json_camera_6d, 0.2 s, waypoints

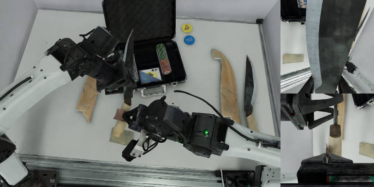R -35 65 620, -72 -11 69, 61 37 70, 4. L -41 -21 689, 56 35 75, 82 -38 -44, 42. Camera 851, 0 -38 -92
{"right": {"position": [-0.035, 0.065, 0.620], "rotation": [0.327, -0.924, 0.196, 0.613, 0.366, 0.700], "gripper": 0.004}, "left": {"position": [-0.041, -0.021, 0.689], "rotation": [-0.130, -0.857, 0.498, 0.816, -0.378, -0.437], "gripper": 0.042}}

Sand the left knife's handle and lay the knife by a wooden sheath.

{"right": {"position": [-0.017, 0.037, 0.627], "rotation": [0.473, -0.880, 0.050, 0.635, 0.379, 0.673], "gripper": 0.000}, "left": {"position": [-0.043, -0.018, 0.689], "rotation": [-0.137, -0.851, 0.507, 0.818, -0.386, -0.426], "gripper": 0.027}}
